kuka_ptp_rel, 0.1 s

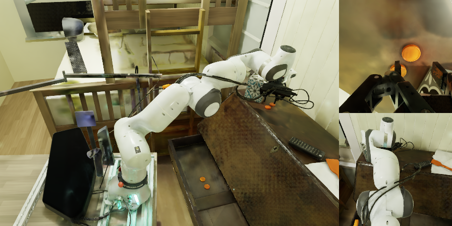R joints 21 47 8 -50 3 110 -37, 730 379 307, 11 23 -97, -90 44 0, 49. Camera 129 -658 1015, 3 80 -60, 100 -4 0

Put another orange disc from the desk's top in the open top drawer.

PTP_REL {A1 -0.07, A2 0.10, A3 0.01, A4 -0.90, A5 0.02, A6 0.98, A7 -0.13}
GRIP(48.3)
